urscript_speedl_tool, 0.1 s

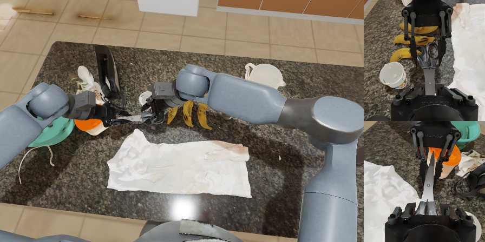R -147 748 357, -60 80 1, -21 -17 96, 48. L -198 751 348, 57 80 19, 11 15 -98, 20. Camera 886, 0 91 41, 100 0 0

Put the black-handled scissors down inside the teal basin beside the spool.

speedl(in_tool([-0.010, 0.000, -0.151, 0.00, 0.00, 0.00]), a=5) # right
rq_move(120) # right
speedl(in_tool([0.000, 0.000, 0.000, 0.00, 0.00, 0.00]), a=5) # left
rq_move(254) # left
